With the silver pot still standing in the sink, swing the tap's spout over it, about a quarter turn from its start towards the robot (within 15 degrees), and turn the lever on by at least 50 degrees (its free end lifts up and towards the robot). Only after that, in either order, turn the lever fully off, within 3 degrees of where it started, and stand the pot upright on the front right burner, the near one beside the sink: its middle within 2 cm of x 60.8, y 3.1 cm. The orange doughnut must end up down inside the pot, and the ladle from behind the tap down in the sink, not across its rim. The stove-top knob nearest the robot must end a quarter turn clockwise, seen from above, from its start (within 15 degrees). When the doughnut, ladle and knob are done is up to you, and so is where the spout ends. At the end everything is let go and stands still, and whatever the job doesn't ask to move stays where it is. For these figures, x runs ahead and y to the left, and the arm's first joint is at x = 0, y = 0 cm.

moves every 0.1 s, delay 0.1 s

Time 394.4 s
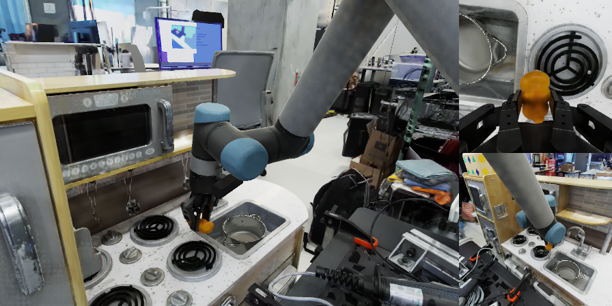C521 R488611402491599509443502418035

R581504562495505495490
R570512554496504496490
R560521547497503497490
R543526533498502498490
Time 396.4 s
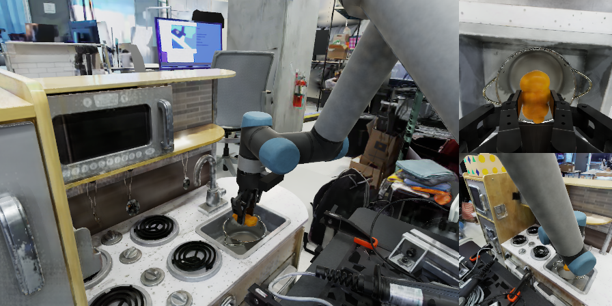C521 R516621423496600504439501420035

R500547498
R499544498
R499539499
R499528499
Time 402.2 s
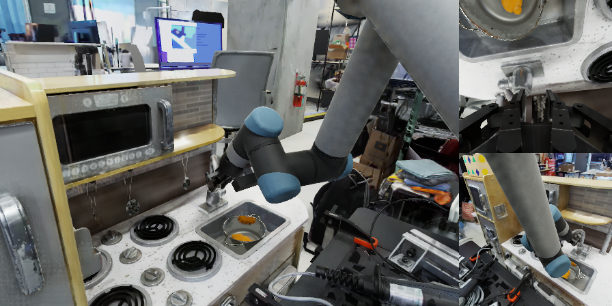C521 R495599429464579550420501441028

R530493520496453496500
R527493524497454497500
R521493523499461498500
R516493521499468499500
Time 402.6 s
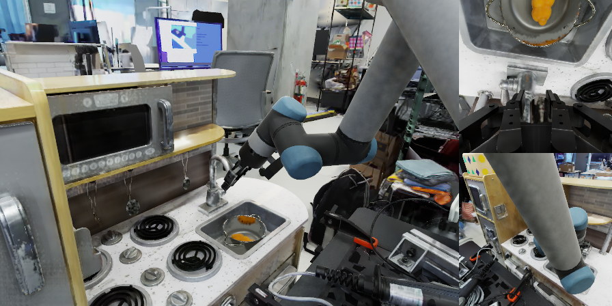C521 R503599433452583529449500414028

R510493515500478500500
R505493510500487501500
R502493506501493501500
R500493504501497501500
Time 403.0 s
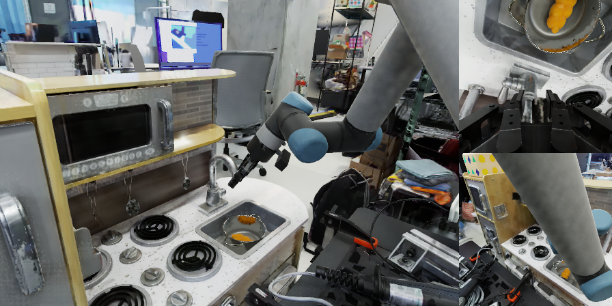C521 R507599437448584514473499404028

R500494503
R500494502
R499495502
R499496501
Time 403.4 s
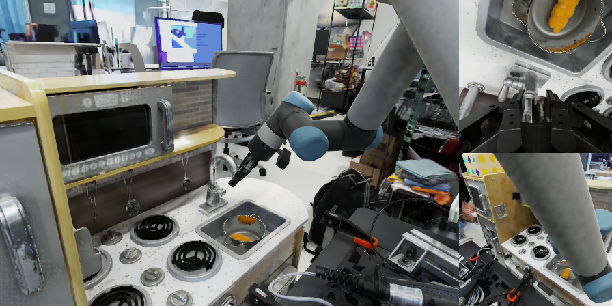C521 R507598437447584514475500403028

R499497501
hold
hold
hold
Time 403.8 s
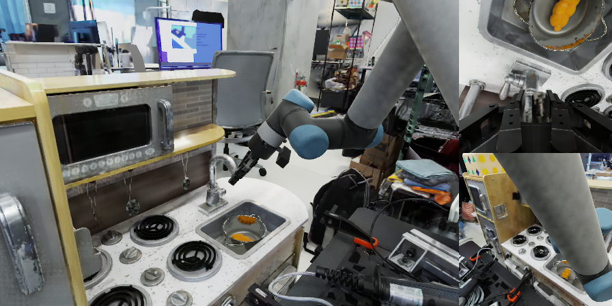C521 R507597438447583514475500403028

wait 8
R512501497499500500507
R523501494497500500507
R534503497493501501507
R541503501489502503507
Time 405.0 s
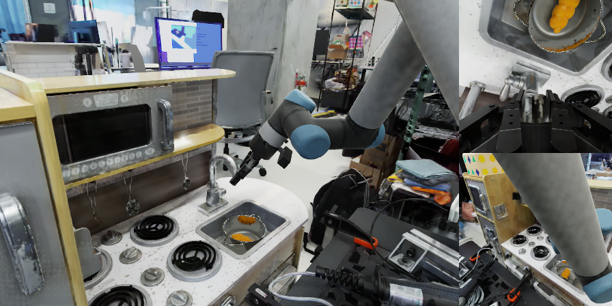C521 R509597437447584514474499403030

R540506519480505509500
R537509535471509514500
R525512547464511517500
R514516554460512519500
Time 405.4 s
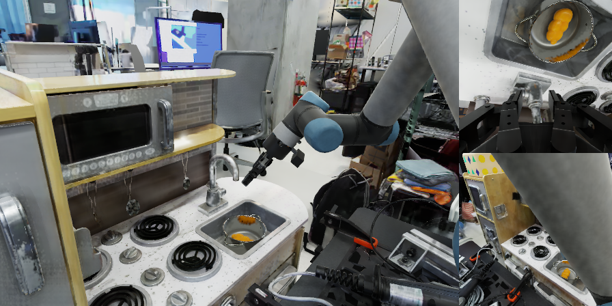C521 R518598441442581504472484405035

R488520553458511517500
R466523551457508515500
R444525547457506513500
R429527544457504512500
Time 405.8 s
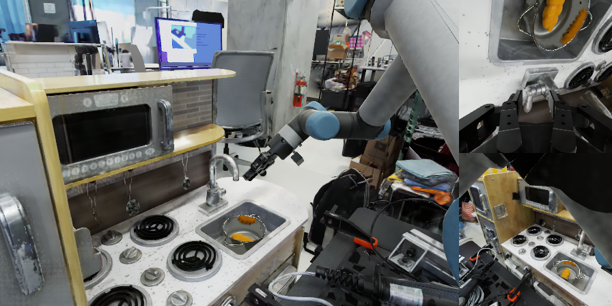C521 R517603454430570484469450419035

R424529531464503510500
R424531519470502508500
R436529505480502505500
R448528495487501503500
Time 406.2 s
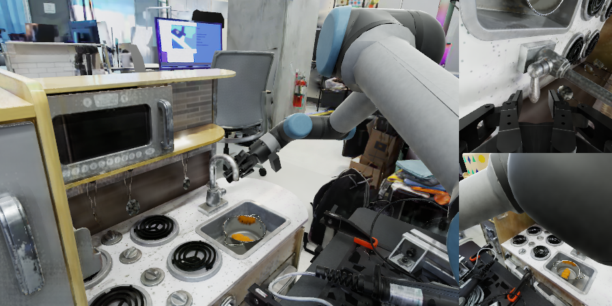C521 R502608463424556468473427437035

R461524490493501501500
R470521488496500501500
R480515491
R488511493
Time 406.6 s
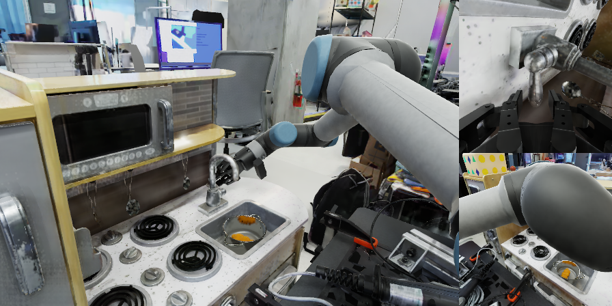C521 R489614462422551463474420445035

R493507496
R497505497
R498504498
R499504499
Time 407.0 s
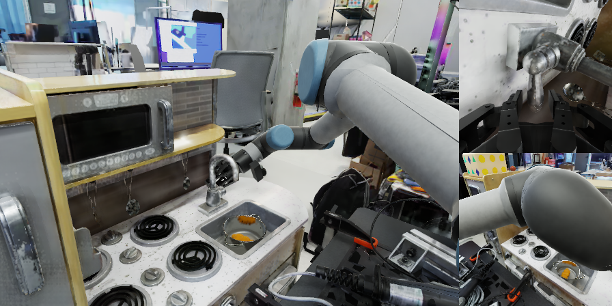C521 R487615461422550462475420446035

R500503499
R500502499
hold
hold
